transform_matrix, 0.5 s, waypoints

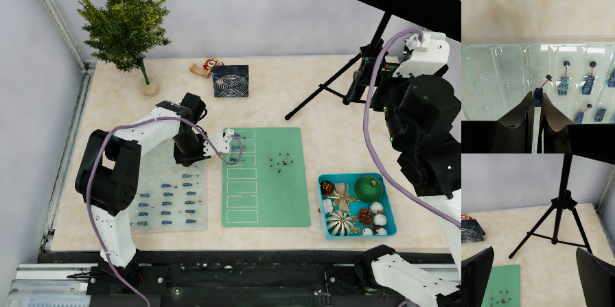R 315 -265 424, 99 -7 -11, -8 -100 -4, 86. L 331 163 36, 1 -21 -98, -100 -5 0, 9. Camera -155 16 959, 49 2 -87, 0 -100 -2
right matrix: 0.108 -0.076 0.991 0.315 -0.052 -0.996 -0.071 -0.265 0.993 -0.044 -0.112 0.424; gripper: 0.086
left matrix: 0.044 -0.999 0.010 0.331 -0.977 -0.045 -0.208 0.163 0.208 -0.001 -0.978 0.036; gripper: 0.009

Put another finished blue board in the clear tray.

right matrix: 0.107 -0.077 0.991 0.315 -0.053 -0.996 -0.071 -0.265 0.993 -0.045 -0.111 0.425
left matrix: 0.045 -0.999 -0.008 0.331 -0.979 -0.043 -0.199 0.163 0.198 0.017 -0.980 0.030; gripper: 0.003
